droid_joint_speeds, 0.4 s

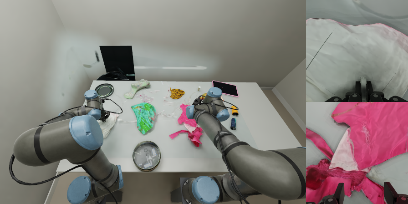R joints -85 -90 -120 -61 89 -48, 446 -408 120, 0 0 -100, 80 -61 0, 60. L joints -70 -100 -122 -50 91 5, 478 344 53, 0 0 -100, 25 -97 0, 9. Camera -55 -34 976, 62 -2 -79, 0 -100 2

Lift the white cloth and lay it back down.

[0.00, 0.00, 0.00, 0.00, 0.00, 0.00, 0.32, 0.00, 0.10, 0.06, -0.16, 0.00, 0.00, 1.00]
